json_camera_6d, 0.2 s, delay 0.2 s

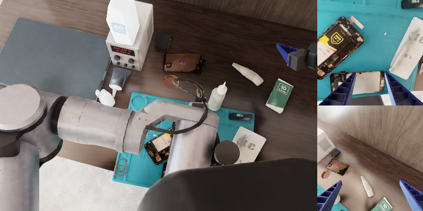R 309 -146 617, -32 -50 81, 93 -33 17, 103. L 103 125 713, 19 17 97, 98 6 -20, 54. Camera 777, 0 -33 -94
{"right": {"position": [0.309, -0.146, 0.617], "rotation": [-0.186, -0.803, -0.567, 0.929, -0.332, 0.166], "gripper": 0.103}, "left": {"position": [0.103, 0.125, 0.713], "rotation": [0.090, -0.983, 0.158, 0.978, 0.057, -0.200], "gripper": 0.054}}

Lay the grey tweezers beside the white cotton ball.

{"right": {"position": [0.309, -0.146, 0.617], "rotation": [-0.186, -0.803, -0.567, 0.929, -0.332, 0.166], "gripper": 0.103}, "left": {"position": [0.172, 0.116, 0.721], "rotation": [0.508, -0.861, 0.024, 0.819, 0.475, -0.322], "gripper": 0.055}}
